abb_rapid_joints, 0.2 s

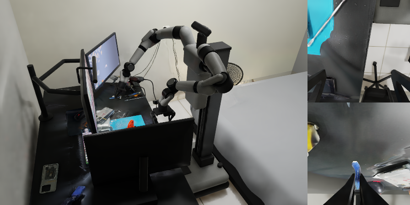R joints -63 53 -86 -81 -79 -18 -17, 484 -298 59, 49 -1 -87, 1 100 0, 6. L joints -54 74 -74 -141 -6 58 -56, 310 187 135, 1 1 -100, -100 -3 -1, 89. Camera 765 1258 1070, -29 -77 -56, -94 35 0
T_ROB_R: MoveAbsJ [-63.0,53.4,-86.4,-80.9,-79.2,-18.2,-17.4], vmax, fine, tool0;
T_ROB_R: g_MoveTo 6.1;
T_ROB_L: MoveAbsJ [-53.9,73.5,-73.8,-140.6,-5.5,58.3,-56.4], vmax, fine, tool0;
T_ROB_L: g_MoveTo 89.4;

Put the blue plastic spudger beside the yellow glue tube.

T_ROB_R: MoveAbsJ [-62.4,53.0,-86.3,-80.2,-79.7,-17.7,-16.9], vmax, fine, tool0;
T_ROB_R: g_MoveTo 0.0;
